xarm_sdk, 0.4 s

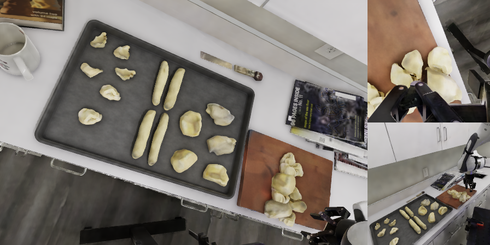R 255 -389 115, 0 0 -100, -71 71 0, 59. Camera 449 200 724, 19 -32 -93, -7 -95 32
arm.set_servo_cartesian([254.6, -388.8, 115.0, -180.0, -0.1, -135.0])
arm.set_gripper_position(573)

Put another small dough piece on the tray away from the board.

arm.set_servo_cartesian([253.4, -389.5, 87.8, -180.1, 0.0, -129.4])
arm.set_gripper_position(565)
